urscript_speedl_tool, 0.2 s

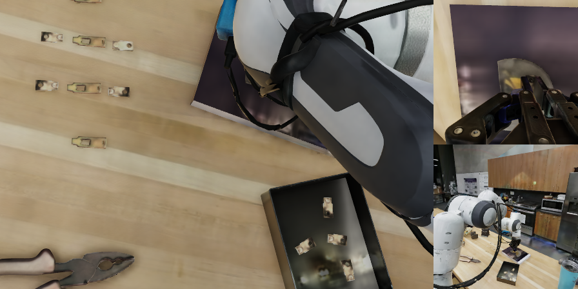R 258 660 323, 2 100 1, 26 -2 97, 11. Camera 695, 25 92 29, 96 -26 0

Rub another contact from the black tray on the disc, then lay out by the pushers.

speedl(in_tool([-0.109, -0.007, 0.001, 0.00, 0.00, 0.00]), a=5)
rq_move(255)
